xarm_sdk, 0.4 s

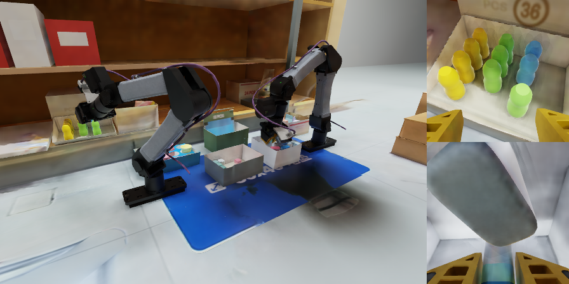R 42 -120 70, 22 -2 -97, 7 100 -1, 21. L 271 544 222, 84 33 -44, 37 -93 1, 51. Camera -624 524 449, 81 -44 -39, -48 -88 0
right.set_servo_cartesian([41.7, -120.2, 70.3, -179.5, 13.0, 176.3])
right.set_gripper_position(188)
left.set_servo_cartesian([270.9, 543.7, 221.5, 178.8, -63.9, 22.9])
left.set_gripper_position(465)

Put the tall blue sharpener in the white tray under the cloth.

right.set_servo_cartesian([41.8, -119.9, 69.2, -179.3, 13.0, 176.8])
right.set_gripper_position(418)
left.set_servo_cartesian([270.8, 543.7, 221.4, 178.8, -64.0, 22.9])
left.set_gripper_position(470)
